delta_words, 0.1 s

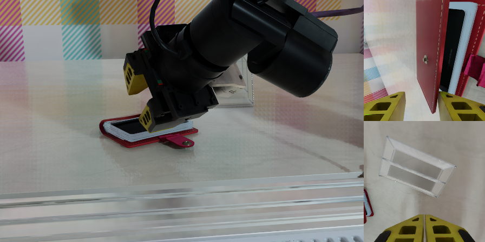R 78 57 731, -5 100 8, 85 0 52, 0. L -46 147 544, -53 59 61, 38 81 -45, 30. Camera 197, 0 30 95, 100 0 0

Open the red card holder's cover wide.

R right 0 L up 5 away 5 tipaway 3 cw 2 tipleft 2 open 1
